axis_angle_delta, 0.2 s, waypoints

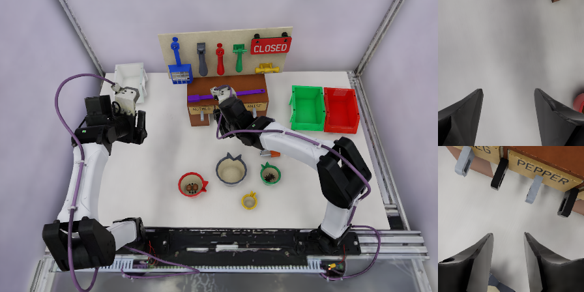R 375 12 138, 71 31 -63, 43 -90 5, 36. L 312 306 201, 68 -19 -71, -26 -97 1, 57. Camera -166 14 957, 49 3 -87, 1 -100 -3

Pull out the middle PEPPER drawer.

right position: 1.6 -0.6 -0.2; rotation: 0.09 0.19 -0.98 9.6; gripper: 3.7
left gripper: 5.8
